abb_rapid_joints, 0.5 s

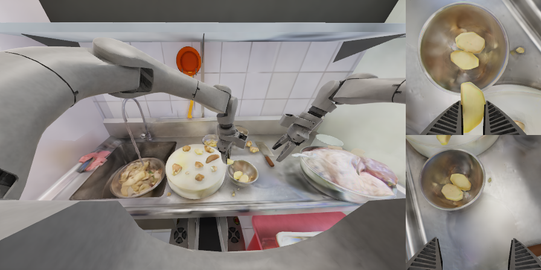R joints 34 -80 -127 -96 30 -29 73, 225 -376 196, 3 31 -95, 94 -32 -8, 98. L joints -20 7 114 -92 -38 39 -49, 231 -111 143, 10 -14 -99, -82 55 -16, 29. Base. Camera -233 24 618, 84 0 -55, 0 -100 -1
T_ROB_R: MoveAbsJ [34.4,-79.7,-127.3,-95.8,30.2,-28.6,72.9], vmax, fine, tool0;
T_ROB_R: g_MoveTo 97.7;
T_ROB_L: MoveAbsJ [-19.7,7.4,113.8,-92.3,-37.9,39.2,-49.1], vmax, fine, tool0;
T_ROB_L: g_MoveTo 29.4;
Set_base [0.0,0.0,0.0];

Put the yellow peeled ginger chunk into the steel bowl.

T_ROB_R: g_MoveTo 98.8;
T_ROB_L: MoveAbsJ [-12.2,0.0,112.6,-90.2,-30.5,37.1,-44.5], vmax, fine, tool0;
T_ROB_L: g_MoveTo 0.0;
